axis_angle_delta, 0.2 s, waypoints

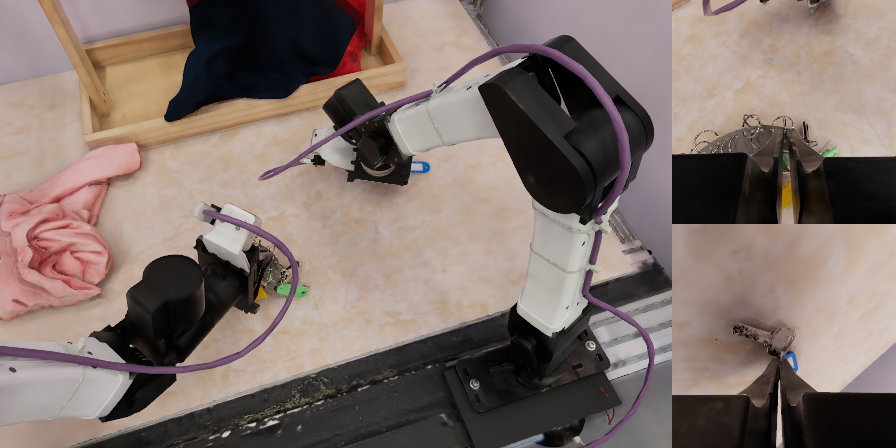R 368 -258 19, 48 -23 -84, 74 -41 54, 2. L 237 1 86, 66 -70 -27, -73 -69 0, 6. Camera -118 3 724, 50 -15 -85, -30 -95 -1

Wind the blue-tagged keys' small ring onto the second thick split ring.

right position: -0.7 1.2 2.0; rotation: -0.02 0.09 1.00 0.8; gripper: 0.0
left position: 0.0 0.0 -0.1; rotation: 0.78 -0.57 -0.26 0.2; gripper: 0.0
